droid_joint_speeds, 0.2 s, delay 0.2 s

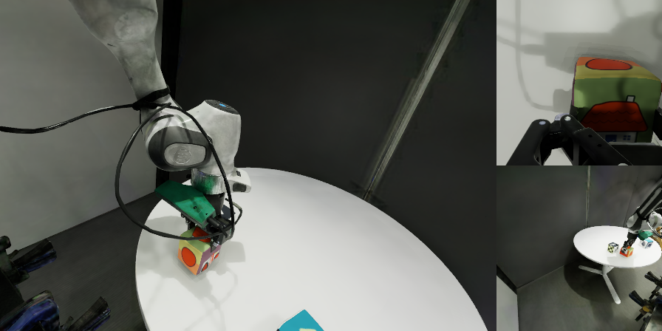R joints -10 31 -10 -127 14 157 -28, 506 -194 70, 0 0 -100, 4 100 0, 69. Camera 126 -474 524, 80 42 -43, 54 -82 20

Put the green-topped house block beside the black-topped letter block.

[0.00, 0.00, 0.00, 0.00, 0.00, 0.01, 0.00, 0.65]
